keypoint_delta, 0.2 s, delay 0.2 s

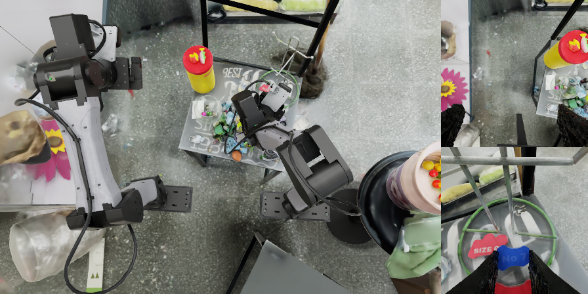R 143 937 355, 44 57 70, 82 7 -57, 32. L -258 664 319, 1 89 46, 100 1 -3, 94. Camera 982, -3 98 21, 100 3 0

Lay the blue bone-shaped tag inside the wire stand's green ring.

R510520510518503489505498494 L500500500
